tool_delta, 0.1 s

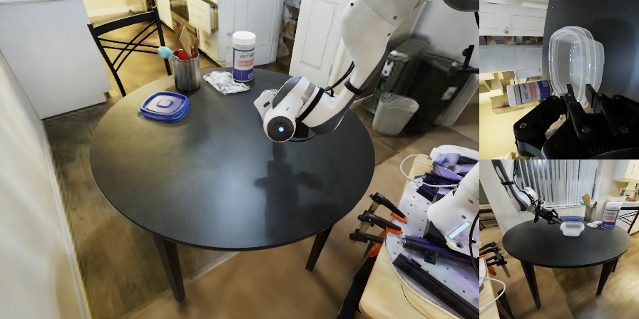R 158 553 861, 12 41 90, -5 91 -41, 24. Camera 641, 2 69 73, 100 -3 0

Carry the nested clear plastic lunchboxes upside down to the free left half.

R513525495513502501520
